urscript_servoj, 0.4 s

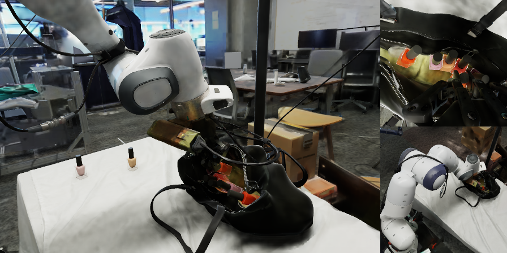R joints 1 28 0 -115 15 164 -24, 692 7 118, 36 7 -93, -17 99 1, 17. Camera 319 -477 421, 51 80 -31, 84 -55 -4
servoj([0.0237, 0.4885, -0.0073, -2.0124, 0.2670, 2.8649, -0.4156])
rq_move(204)

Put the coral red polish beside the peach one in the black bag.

servoj([0.0365, 0.5014, -0.0230, -1.9967, 0.2479, 2.8508, -0.3921])
rq_move(255)
